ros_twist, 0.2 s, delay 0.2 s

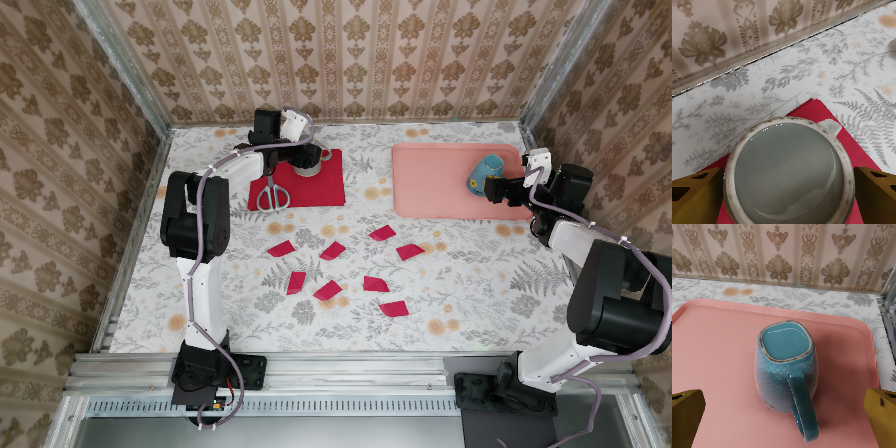R 474 -338 139, 87 24 -43, 26 -97 0, 92. L 572 181 99, 69 -38 -62, -46 -89 4, 71. Camera -93 20 851, 49 6 -87, 8 -100 -2

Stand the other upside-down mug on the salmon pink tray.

right_twist: {linear: {x: 0.000, y: 0.000, z: 0.000}, angular: {x: 0.00, y: 0.00, z: 0.00}}
right_gripper: {position: 0.093}
left_twist: {linear: {x: -0.023, y: -0.119, z: 0.030}, angular: {x: 0.01, y: -0.02, z: 0.00}}
left_gripper: {position: 0.061}
